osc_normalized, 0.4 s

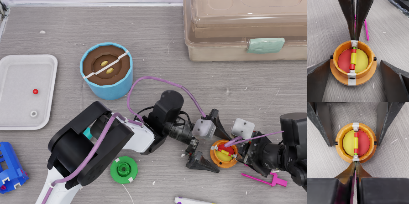R 227 -177 40, 32 65 -69, 90 -43 1, 3. L 244 -133 17, -39 -91 -11, -92 39 2, 88. Camera 0 8 856, 42 4 -90, 2 -100 -4

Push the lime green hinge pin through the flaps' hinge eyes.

[0.005, 0.002, 0.003, 0.006, -0.009, -0.005, 0.69, 0.003, -0.004, 0.003, -0.006, -0.010, -0.004, -0.99]
